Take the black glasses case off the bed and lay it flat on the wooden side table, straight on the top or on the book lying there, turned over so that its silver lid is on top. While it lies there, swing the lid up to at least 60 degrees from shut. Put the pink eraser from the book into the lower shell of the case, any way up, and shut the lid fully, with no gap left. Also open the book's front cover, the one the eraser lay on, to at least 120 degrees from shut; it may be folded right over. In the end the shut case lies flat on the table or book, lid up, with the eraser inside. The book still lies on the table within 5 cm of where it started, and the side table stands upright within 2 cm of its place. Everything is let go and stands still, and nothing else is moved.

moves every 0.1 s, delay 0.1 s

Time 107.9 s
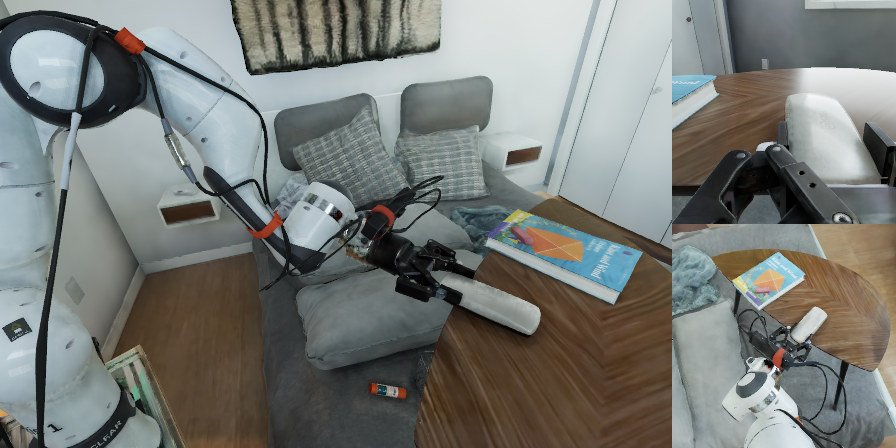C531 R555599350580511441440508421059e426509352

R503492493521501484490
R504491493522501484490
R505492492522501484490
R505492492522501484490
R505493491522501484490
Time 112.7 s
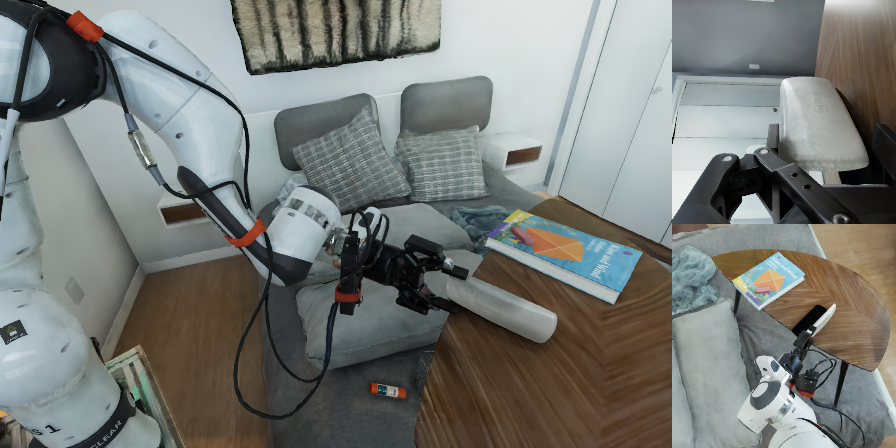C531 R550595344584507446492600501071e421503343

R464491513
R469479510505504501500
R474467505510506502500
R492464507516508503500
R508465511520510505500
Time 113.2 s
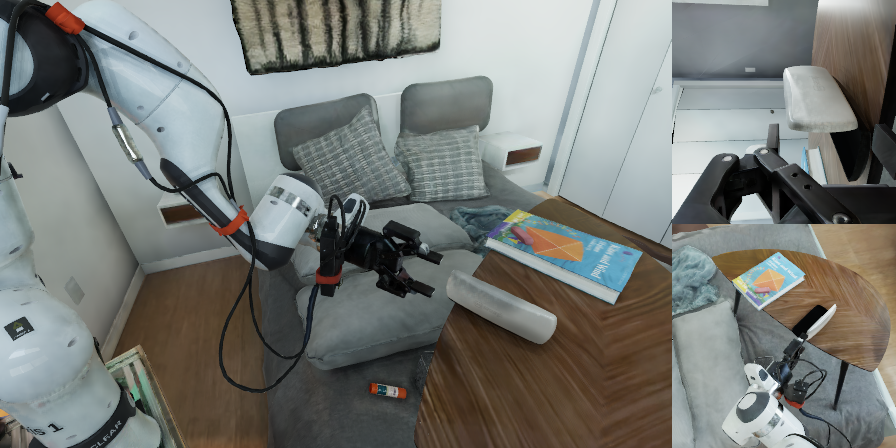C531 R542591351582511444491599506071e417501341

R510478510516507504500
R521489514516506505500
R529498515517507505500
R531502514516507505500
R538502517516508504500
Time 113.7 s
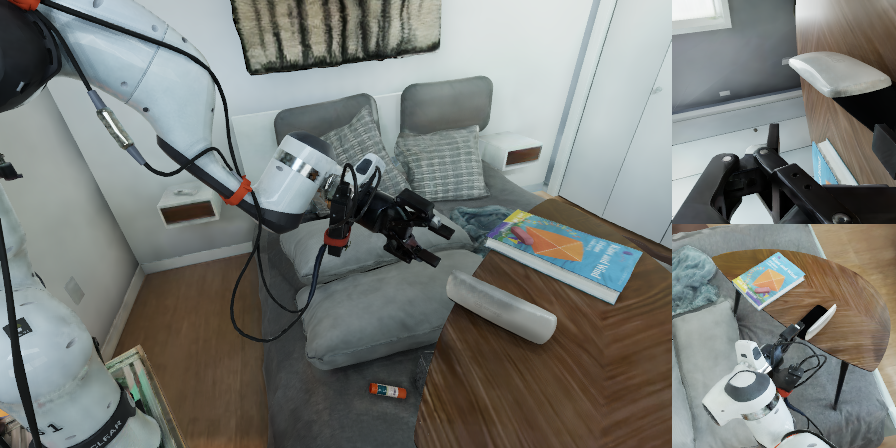C531 R547583357576528441488595529071e416500338

R541503520517508505500
R537504518515507504500
R540503520517507505500
R542504521519508505500
R533504516514506504500
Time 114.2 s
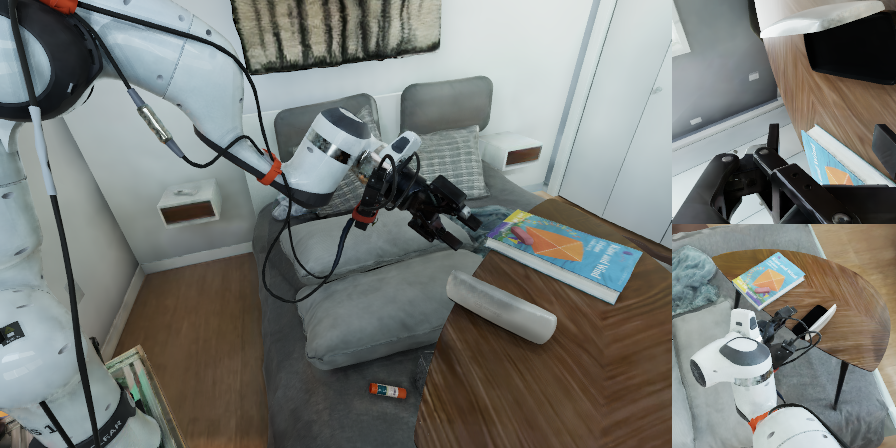C531 R559583364568546443485585550071e422504344

R534504517515506505500
R533507519518507506500
R535507522522508508500
R537506522523508508500
R536507521523507508500
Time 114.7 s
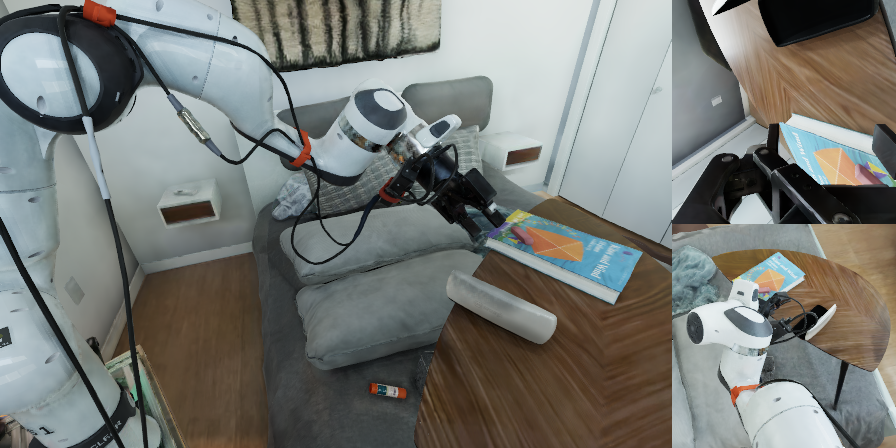C531 R570584370558564451484569571071e431509348

R535509521523507508500
R532511520524507508500
R530511520524507509500
R528511519524507509506
R526511518524507510506
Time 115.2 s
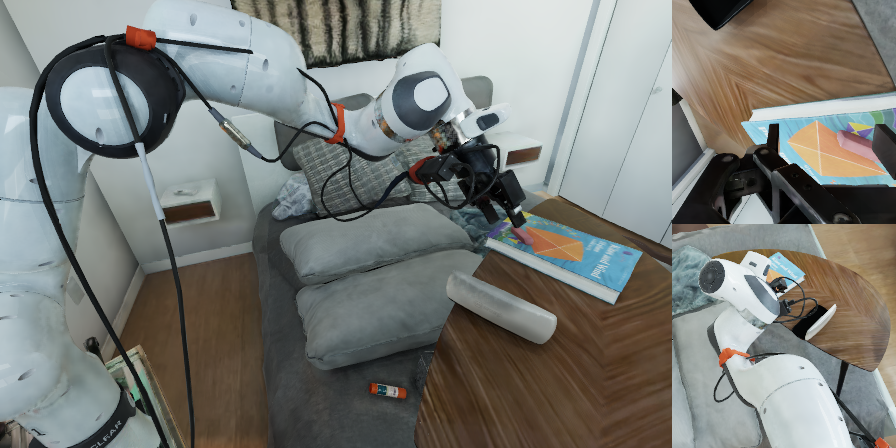C531 R581586377547583471485541590072e442517348

R522511517522506510506
R519510516519505510500
R515510515516505509500
R509508512510503507500
R507508511509503506500
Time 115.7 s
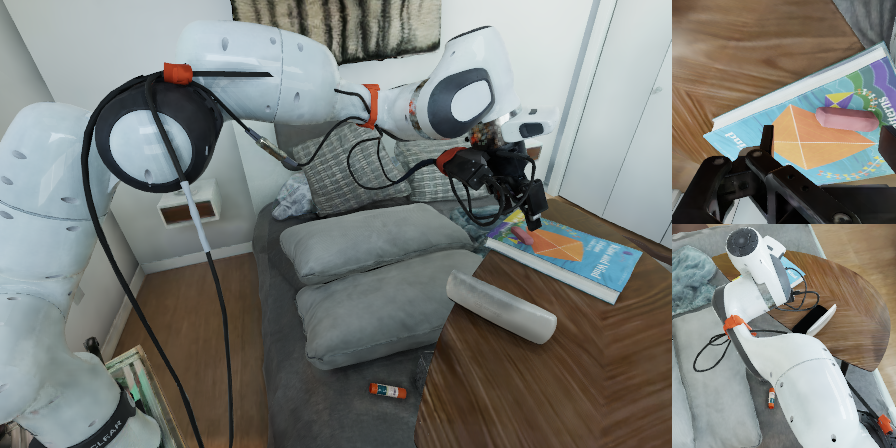C531 R590588381538592491488514598078e452525345

R504507511508503506500
R504507511509503507500
R504506510509502507500
R505507509509502507500
R504507508507502506500
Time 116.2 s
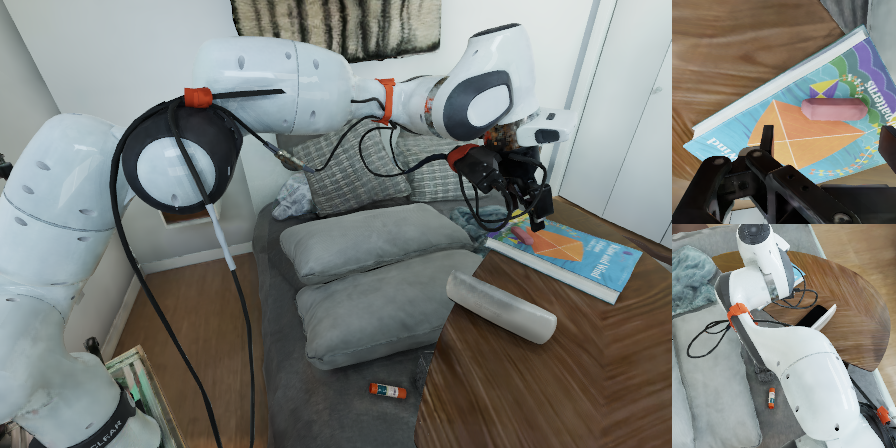C531 R593589384534594501491502600078e457530344

R501506507505501505500
R498505507503501504500
R496505506501500504500
R494504505501500504500
R494504505501500504500
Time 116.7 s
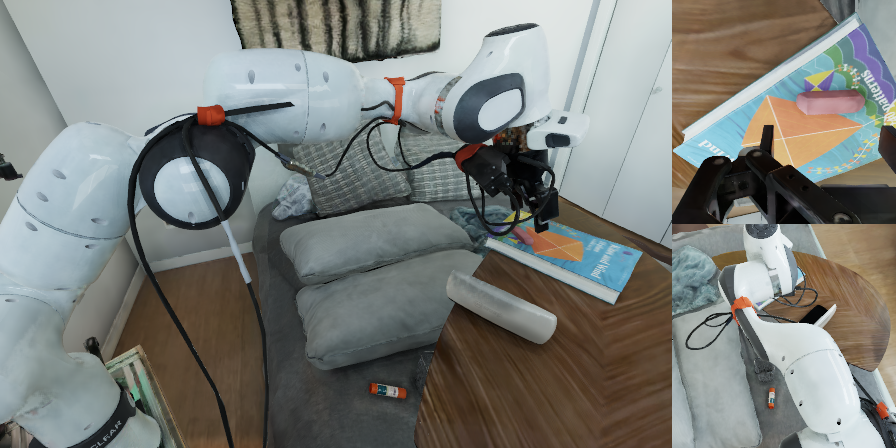C531 R595589385532595505492497600078e460534343

R496504503
R498503502
R499502500
hold
hold
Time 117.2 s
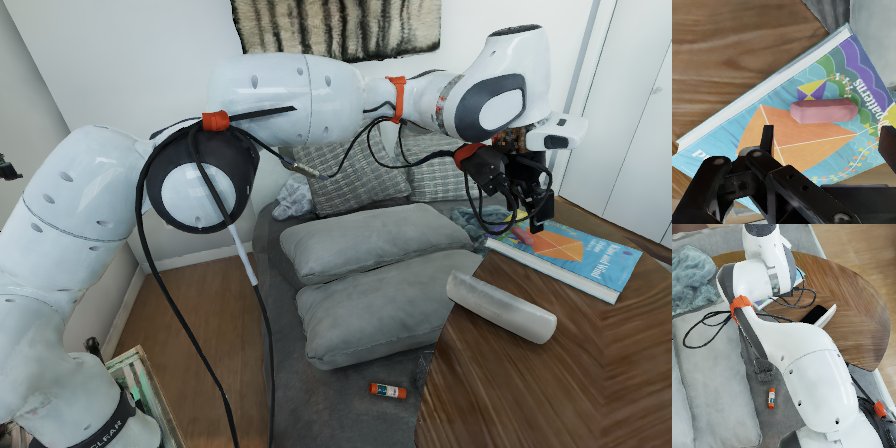C531 R593590386529595506492496600078e460535343

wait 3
R503507502500498499500
R506513504500496499500
R507514504500496499500
R510516504500496499500
R512514504501497498500
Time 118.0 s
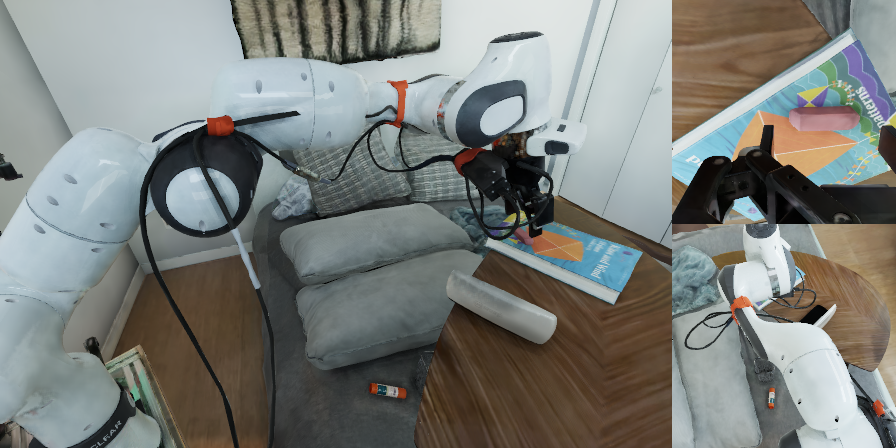C531 R593593387528596506489497599078e461537343

R512513505501497497500
R510511504501498497500
R509510504501499497500
R508507504501499497500
R507507503501500497500
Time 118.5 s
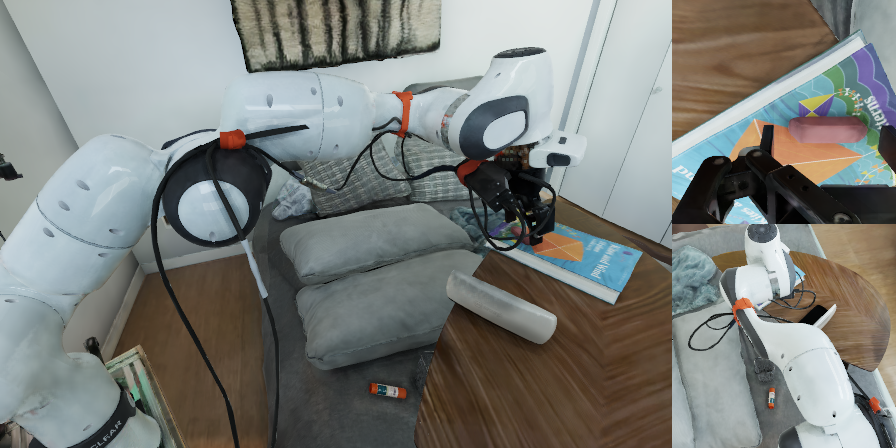C531 R595598387527596507486497599078e463540344

R507508503501500497500
R507507503501500497500
R506506503501500497500
R505504502
R505502502
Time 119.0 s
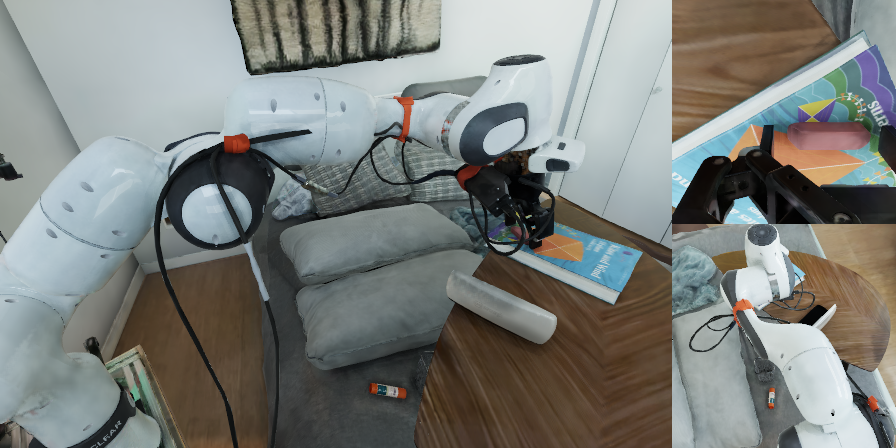C531 R595600388528596507486496599078e463541344

R504501502
R504501502
R503502501
R501502500
hold
